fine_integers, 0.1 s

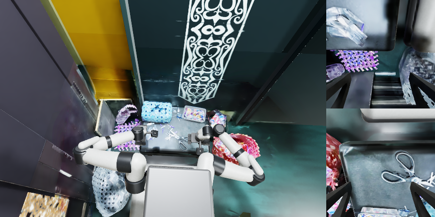R 300 -177 139, -3 3 -100, 0 100 3, 89. L 308 192 149, 2 2 -100, -100 -4 -2, 89. Camera -149 21 1340, 51 3 -86, 6 -100 0
30036,-17705,13868,-16,-31099,-418,8927,30838,19244,14889,-22445,21588,25,8892

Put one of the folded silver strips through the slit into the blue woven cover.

30036,-17705,13868,-16,-31099,-418,8927,30978,19230,14821,-22198,21829,4,8892
